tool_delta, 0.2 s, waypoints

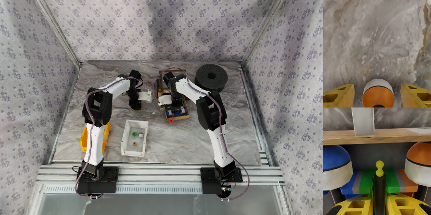R 75 916 519, -1 100 0, -15 0 99, 11. L -138 935 546, 21 98 0, 1 0 -100, 46. Camera 952, 0 87 49, 100 0 0

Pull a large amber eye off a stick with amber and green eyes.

R498498503501500500514 L500500500500500500501
